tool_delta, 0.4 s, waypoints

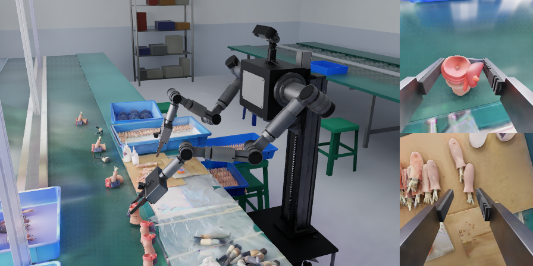R -217 795 1869, -34 94 -3, -8 0 100, 33. L -265 809 1355, -70 71 -10, -15 -1 99, 51. Camera 869, 0 34 94, 100 0 0

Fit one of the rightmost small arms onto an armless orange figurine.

R500500500500500500498 L497503505511500489459
